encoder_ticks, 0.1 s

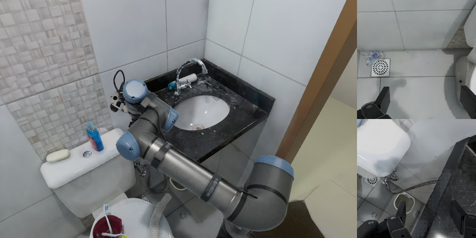R joints -64 -85 -79 -83 68 -20, 576 -290 29, 49 -20 -85, 52 -72 47, 59. L joints -45 -53 -111 -84 71 39, 371 363 -70, 47 1 -88, 2 -100 0, 87. Camera -118 1 701, 60 -43 -68, -58 -81 1
1316,1080,1151,1101,2816,1823,59,1533,1447,781,1091,2855,2496,87

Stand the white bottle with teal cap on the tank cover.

1287,1056,1184,1098,2821,1737,58,1533,1447,781,1091,2855,2496,88
